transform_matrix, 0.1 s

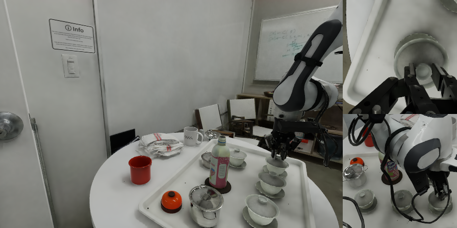R 474 -157 93, -1 0 -100, 87 50 0, 25. Camera 425 611 435, 61 -75 -26, -77 -64 2
matrix: -0.502 0.865 -0.006 0.474 0.865 0.502 0.003 -0.157 0.006 -0.003 -1.000 0.093; gripper: 0.025

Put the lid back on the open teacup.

matrix: -0.504 0.864 0.000 0.475 0.864 0.504 0.002 -0.158 0.002 0.001 -1.000 0.091; gripper: 0.000
